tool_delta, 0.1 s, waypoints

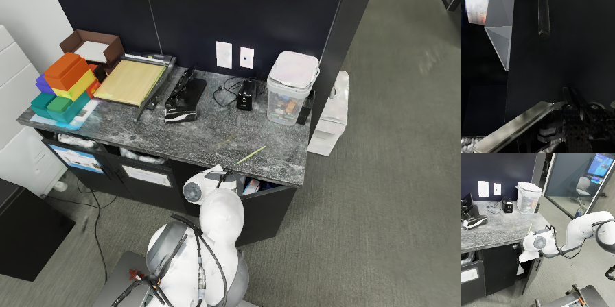R -67 1016 602, 18 74 65, -96 0 26, 0. Camera 1017, 0 82 58, 100 0 0

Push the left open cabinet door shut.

R505498509498503499499
